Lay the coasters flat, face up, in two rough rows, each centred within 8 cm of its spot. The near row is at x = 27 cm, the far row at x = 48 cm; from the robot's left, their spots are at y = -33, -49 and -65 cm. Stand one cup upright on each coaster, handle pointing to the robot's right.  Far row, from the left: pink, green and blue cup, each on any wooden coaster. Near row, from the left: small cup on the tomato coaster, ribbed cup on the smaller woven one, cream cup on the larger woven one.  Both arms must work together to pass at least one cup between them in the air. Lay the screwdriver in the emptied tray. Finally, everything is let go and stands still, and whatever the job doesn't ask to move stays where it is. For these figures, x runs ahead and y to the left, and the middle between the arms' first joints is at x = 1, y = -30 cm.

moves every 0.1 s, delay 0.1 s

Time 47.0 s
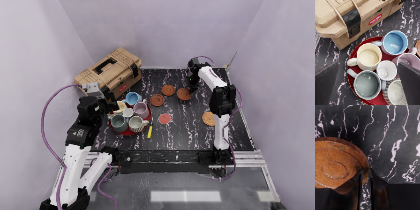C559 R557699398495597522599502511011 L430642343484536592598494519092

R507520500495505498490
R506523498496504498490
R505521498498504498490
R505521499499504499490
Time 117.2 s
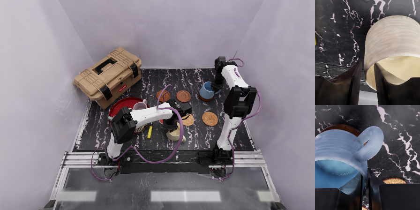C559 R598692392527595517575490434006 L512697322489599512599510513019

R500514501497500500506 L498512498499500502524
R500514500497500500495 L497511498499500503528
R500514500497500500525 L498500499499500502521
R500512499497500500529 L500489499
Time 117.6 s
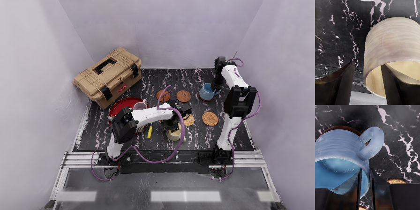C559 R598694392527595517575490434020 L512700321487599511599511513042

R500500499498500500521 L502470500
R499488499 L504454500501500499500
R498468500 L504443500
R497453501501500500500 L499442498501500499500
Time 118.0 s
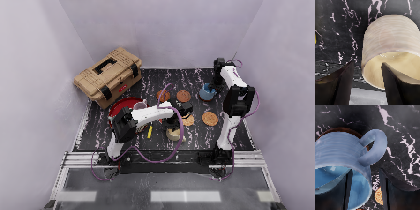C559 R598694393527595516574490434042 L514693323489599512599509513042

R494448497500499500500 L490453500501499499500
R492452491498498500500 L484464503502499498500
R486465490500495500500 L467478506504498498500
R480475494502491499500 L455481510506498497500
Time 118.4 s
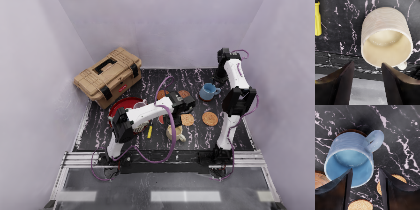C559 R598679397528593523574494434042 L515683323491599513599507513042

R471486487503485499500 L432483513507497498500
R464487481505480499500 L423484518509497498500
R452486461504471499500 L417489520510498499500
R443482452505464500500 L416493521511499500500
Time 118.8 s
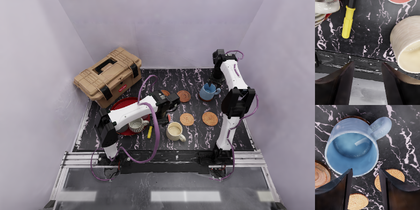C559 R589680390526594523583491445042 L490681325489598515598508519042

R435485443504458500500 L418495523512500500500
R431490441503455501500 L419496524512500500500
R431497440502454501500 L418496525513501501500
R432501440501453501500 L417497526513502502500
